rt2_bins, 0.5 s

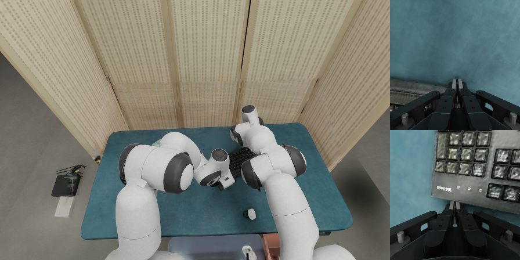R 758 -267 25, 9 -31 -95, -51 80 -31, 1. L 447 -17 24, 8 -6 -100, -51 86 -9, 2. Camera -76 73 1077, 66 4 -75, 3 -100 -3

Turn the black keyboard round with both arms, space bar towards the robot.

0 106 112 128 126 128 104 254 131 137 128 125 127 105 255
